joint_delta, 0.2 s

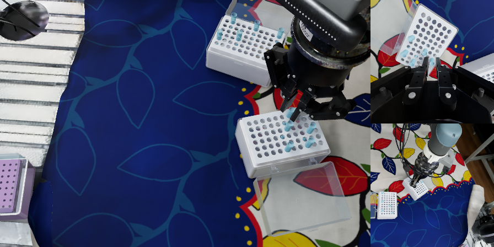R joints -18 -78 96 -107 -90 -62, 567 -62 83, 0 0 -100, 72 -69 0, 17. Camera 706 218 564, 3 -45 -89, -100 -7 0

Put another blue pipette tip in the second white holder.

R500504505493500500499
